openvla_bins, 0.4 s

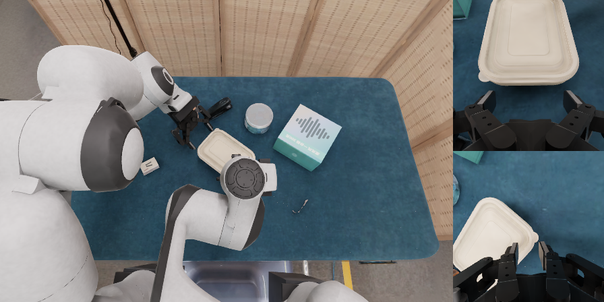R 28 82 748, -1 11 99, 3 99 -11, 28. L -86 -45 879, 52 67 53, -63 72 -30, 85. Camera 844, 0 -37 -93

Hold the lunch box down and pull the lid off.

128 128 128 128 128 128 84 135 139 139 128 128 129 255
